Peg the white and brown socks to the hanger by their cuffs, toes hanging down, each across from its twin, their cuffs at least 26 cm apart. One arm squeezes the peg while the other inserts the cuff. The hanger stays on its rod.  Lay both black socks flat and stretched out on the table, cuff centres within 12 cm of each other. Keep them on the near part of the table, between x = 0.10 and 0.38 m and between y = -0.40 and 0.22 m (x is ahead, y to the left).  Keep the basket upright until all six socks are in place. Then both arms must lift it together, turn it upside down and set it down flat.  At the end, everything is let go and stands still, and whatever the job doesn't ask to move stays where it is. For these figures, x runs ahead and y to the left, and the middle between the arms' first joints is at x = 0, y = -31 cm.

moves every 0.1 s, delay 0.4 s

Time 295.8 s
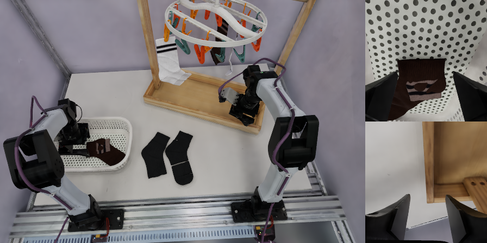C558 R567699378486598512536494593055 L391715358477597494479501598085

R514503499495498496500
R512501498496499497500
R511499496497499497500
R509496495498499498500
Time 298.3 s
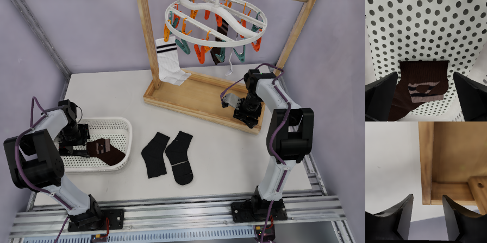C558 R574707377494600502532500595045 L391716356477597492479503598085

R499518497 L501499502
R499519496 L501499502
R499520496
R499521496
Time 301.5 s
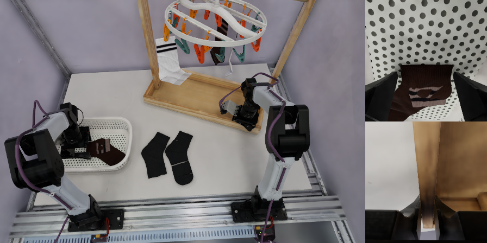C558 R574718377495600502533499594016 L392719356478597493477502597085

R486499484497504502490 L500503500
R486499483497504502490 L500503500
R487499484497504503490 L500502500
R488499485497503503490
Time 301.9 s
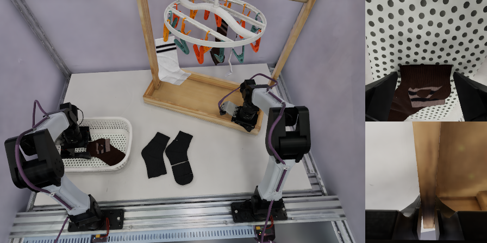C558 R574718376496600505534497594015 L392719356478597493477502597085

R489499487496503503490
R490499488496503503490
R490499488496503503490
R490499488496503503490
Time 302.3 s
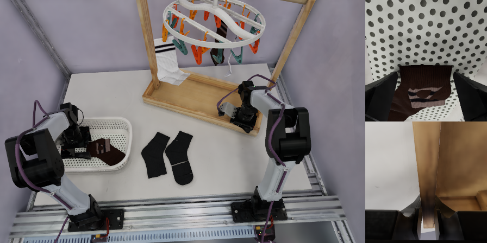C558 R572718374497600505536496593015 L392719356478597493477502597085

R491499488496502503490
R493499489497502503490
R494499491497502503490
R495499491497501503490
R496499493497501503490
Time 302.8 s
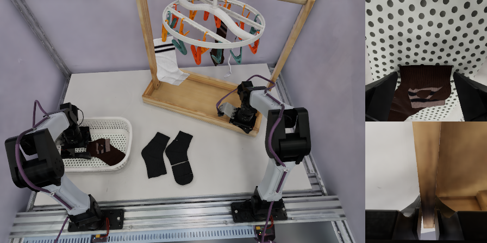C558 R571718374497600505536497593015 L392719356478597493477502597085

R497499494498501503490
R497499494498501503490
R497499494498501503490
R497499495498500502490
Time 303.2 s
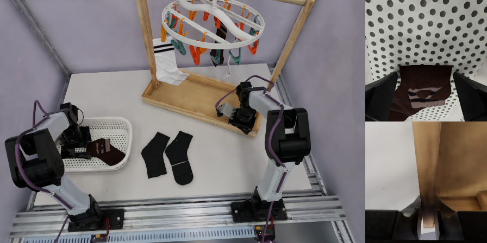C558 R571718373497600504537497593015 L392719356478597493477502597085

R498499496
R500499497
R500499497
R500499497
R501499500500500500530 L500501500499500500495
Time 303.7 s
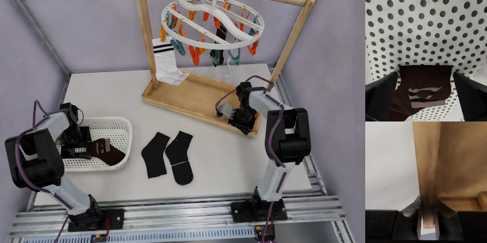C558 R570718372496600503538498593015 L392719356478597493477502597085

R502499504501500499530 L500500500499500500495
R502500504501499498528 L500500500499500500492
R508500516506497495500 L500500499499500500492
R509494517507497494500 L500500498499500500492
R510487517507497494500 L500500498499500500495
R509475517507497494500 L500500498499500500506
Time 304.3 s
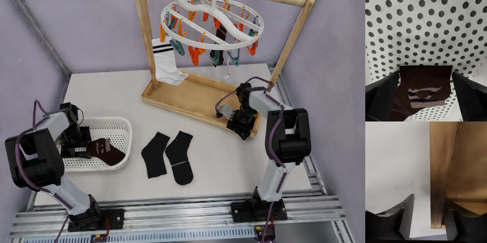C558 R568718368492600498540505592042 L392719356478597493477502597082

R510466517507497493500 L500500498
R511465519508496493500
R510468518509495492500
R509475517510495492500
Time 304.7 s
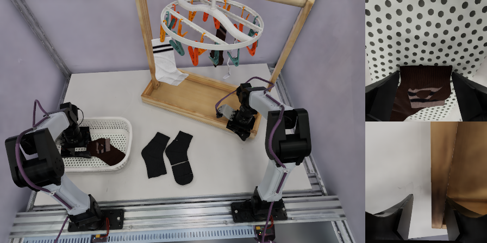C558 R567717367491600497541507591045 L392719356478597493477502597080

R509479517510495492500
R508481523511495492500 L500500498
R508483528513494492500 L500500498
R508485531514494492500 L500500498
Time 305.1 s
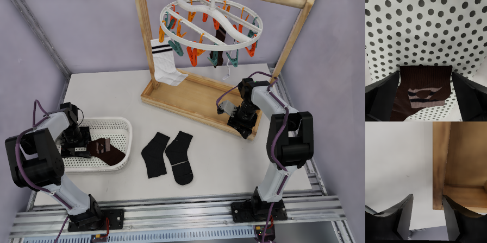C558 R567709365490599495542509590046 L392719356478597493477502597080

R508486531514494492500
R508485531515494492500
R508486533515494492500 L500500498
R508489534515494492500
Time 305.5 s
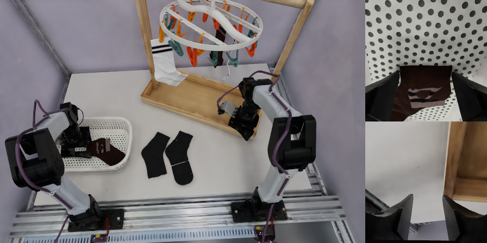C558 R567705361490599491543512590046 L392719356478597493477502597080

R509491536515494492500
R510494536515494492500
R510495537515493492500
R510495537516493492500
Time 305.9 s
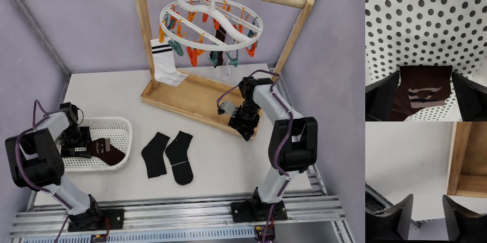C558 R566702359490599491543513589046 L392719356478597493477502597080

R510495537516493492500
R510496536515494492500 L500500498
R510497533514495493500
R509499526511496494500 L500500498
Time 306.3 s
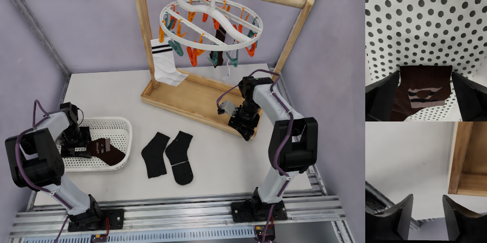C558 R566702359490599490543513589046 L392719356478597493477502597080

R507501519508498496500 L500500498
R505502512505499497500
R502502508503500499500
R501502503 L500500498
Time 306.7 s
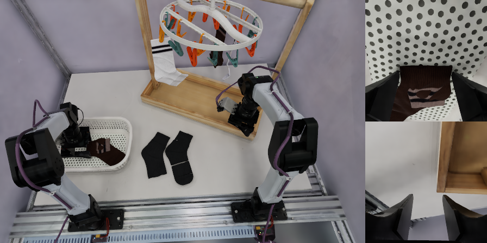C558 R567700365493600498539504592046 L392719356478597493477502597080

hold
R499502498
R499502497 L500500498
R499502497 L500500498
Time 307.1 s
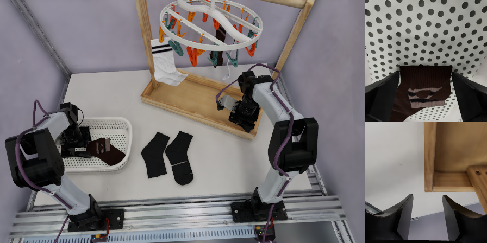C558 R568700369497600504537497593046 L392719356478597493477502597080

R499502497
R499502497
R499502498 L500500498
R499502498
R500502498
R500502498
R499501498
R500501498 L500500498
R500501498
L500500498
R499497496501503502514 L500496498
R497493493503505504514 L500492498
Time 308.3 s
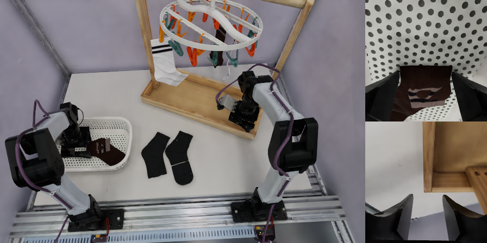C558 R568700369496600505537497593046 L392719356478597493477502597080

R494485488507510508511 L500485498
R491476485511514512500 L500477498
R489468485515517514500 L497470499
R488466486516517516500 L495464501501501501500
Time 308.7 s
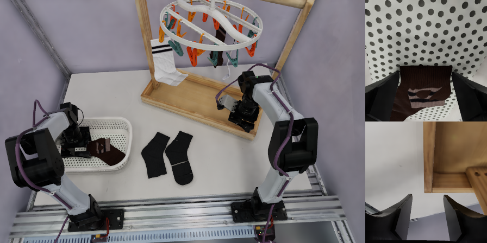C558 R568700369496600505538497593048 L392719356478597493477502597080

R486470486515517517500 L489460500502503501500
R485474486513516518500 L485456499502505501500
R484476486513515518500 L479453498503508501500
R483476488513515519500 L476451497503510501500
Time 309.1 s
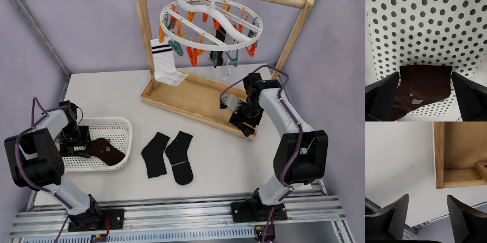C558 R566695363487598512548496587059 L392716356479597490477505597080

R482475491515514519500 L474451496502512501500
R482474494516513519500 L474451495502513500500
R483472498517512518500 L475451495502513500500
R483471501518511518500 L477453494501514500500
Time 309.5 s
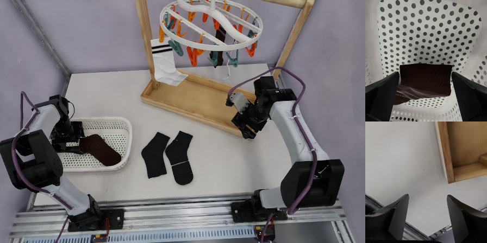C558 R563688358476594524560495580059 L388709356479597490478505597080

R484468506519510518500 L486465494501511500500
R484467508519509518500 L495478495500509499500
R485463511521508518500 L502489495499506499500
R485460512522508517500 L504491497500505499500
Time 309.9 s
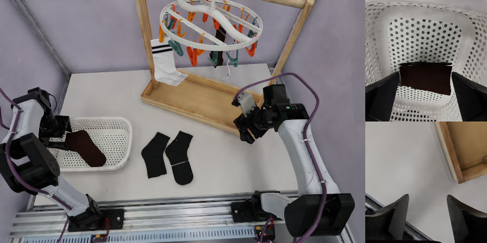C558 R557681353464584541571496570059 L377696356477597494486503599080

R486457512523507517500 L502491500502503500500
R486453512524506517500 L501490501502503500500
R486451512524504517500 L501490502503502500500
R487450511524503517500 L500491502503501500500
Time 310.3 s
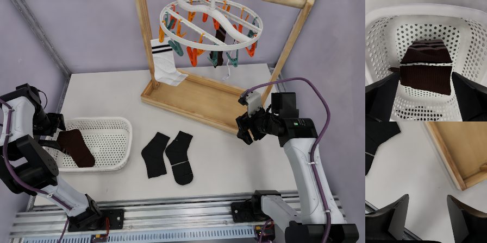C558 R553673352456570556578498563059 L374691355477597494492505600080

R487449512525502516500 L500494501
R487448512525501515500 L500495500
R486446515525500514500 L500496500
R485444517525499513500 L499496500
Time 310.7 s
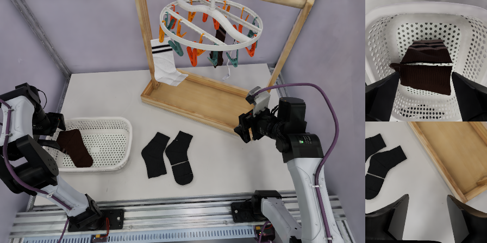C558 R549662353451551570582499558059 L375690355478597494495505600080

R483443520525498513500 L499498500
R482441520526498513500
R481438521527498514500
R481437523527499514500
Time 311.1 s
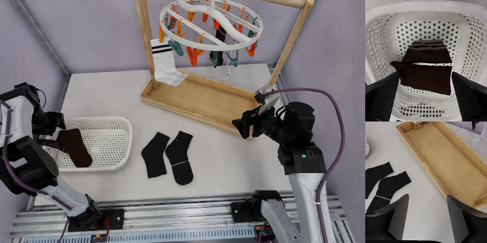C558 R545650355447530579583500556059 L375689355478597496495503600080

R487449520522500511500
R489451518520501512500
R491454515519502512500
R490454513519501512500
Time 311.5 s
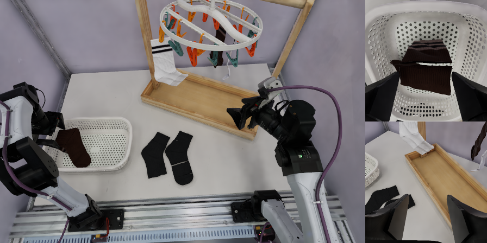C558 R539638359440509580580500560059 L375688355478597496495503600080

R493461510516501510500
R496465508514502509500
R497468505513502509500
R496469503512502509500
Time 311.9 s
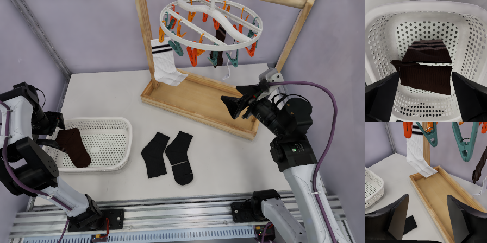C558 R534629363438494579579500562059 L375688355478597496495503600080

R497472502511502508500
R498474503510502508500
R499476503510502507500
R499477503509502507500
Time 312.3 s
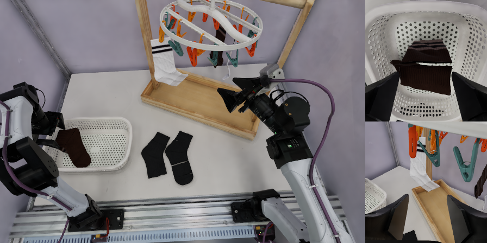C558 R531621366438482576577501564059 L375688355478597496495503600080

R498478502509502507500
R499480501508502506500
R501483501507502505500
R503485501506503504500
